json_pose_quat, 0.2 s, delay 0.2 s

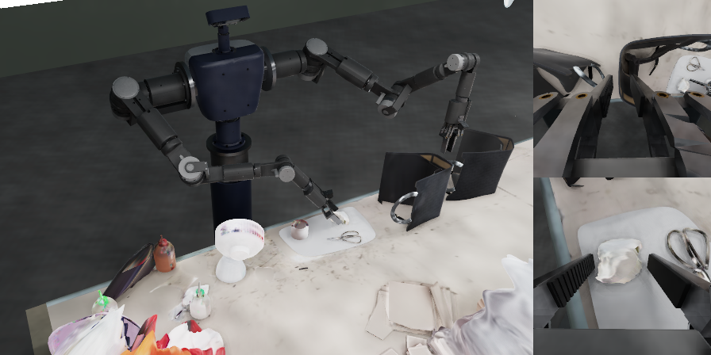R 451 253 18, 28 59 -76, 91 -41 1, 73. L 547 655 262, 5 -13 -99, 4 -99 14, 26. Camera 1723 -726 1282, -73 38 -56, 46 89 0
{"right": {"position": [0.451, 0.253, 0.018], "rotation": [0.183, -0.787, -0.509, -0.295], "gripper": 0.073}, "left": {"position": [0.547, 0.655, 0.262], "rotation": [0.068, 0.997, 0.020, 0.023], "gripper": 0.026}}

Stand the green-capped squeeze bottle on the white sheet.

{"right": {"position": [0.447, 0.247, 0.025], "rotation": [0.184, -0.788, -0.508, -0.296], "gripper": 0.075}, "left": {"gripper": 0.028}}
